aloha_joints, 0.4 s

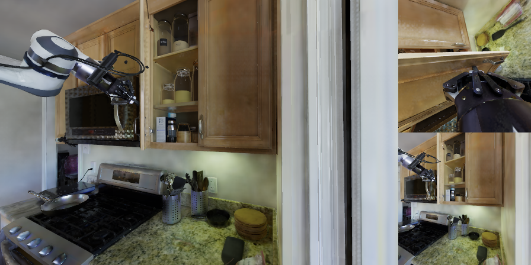R joints -5 -36 15 -125 -34 136 -38, 524 49 704, 77 -39 -51, -47 20 -86, 1. Camera 56 -491 572, 89 45 0, 45 -89 0
[-0.084, -0.622, 0.268, -2.186, -0.600, 2.372, -0.664, 0.01]

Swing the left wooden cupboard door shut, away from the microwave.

[-0.127, -0.516, 0.193, -2.134, -0.632, 2.466, -0.714, 0.01]
